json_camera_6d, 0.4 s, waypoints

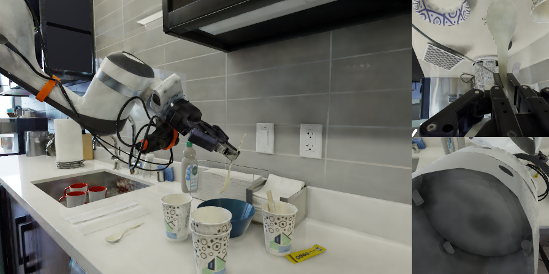R 56 35 513, 76 58 -29, 42 -10 90, 9. Camera 350, -1 -100 -9
{"arm": {"position": [0.056, 0.035, 0.513], "rotation": [-0.492, 0.809, 0.321, 0.423, -0.101, 0.901], "gripper": 0.009}}

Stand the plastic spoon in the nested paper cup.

{"arm": {"position": [0.042, 0.046, 0.490], "rotation": [-0.517, 0.795, 0.316, 0.424, -0.083, 0.902], "gripper": 0.000}}
